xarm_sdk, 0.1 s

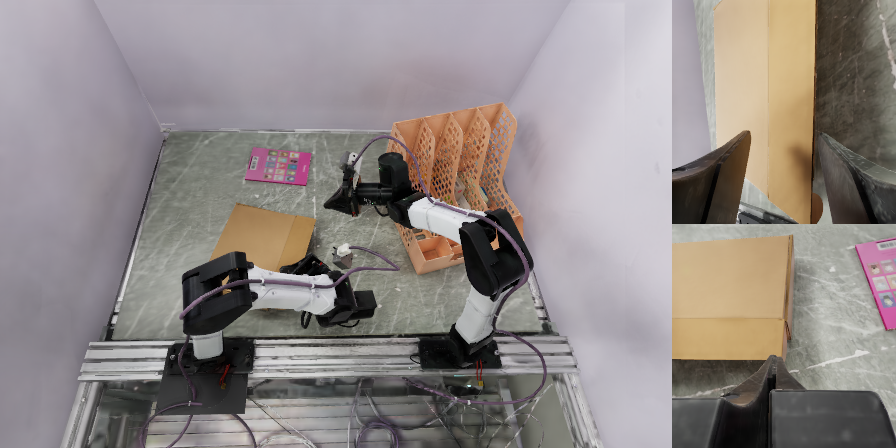R 354 22 156, 17 95 -25, 97 -20 -11, 0. L 179 108 101, 82 32 -47, -18 -64 -75, 57. Camera -183 45 949, 51 -5 -86, -2 -100 4
right.set_servo_cartesian([354.5, 22.4, 155.6, -155.9, -74.2, 55.0])
right.set_gripper_position(0)
left.set_servo_cartesian([178.6, 108.1, 100.7, -122.1, -28.0, -52.2])
left.set_gripper_position(533)

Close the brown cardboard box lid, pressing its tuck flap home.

left.set_servo_cartesian([177.7, 112.1, 105.7, -120.2, -26.7, -53.5])
left.set_gripper_position(538)
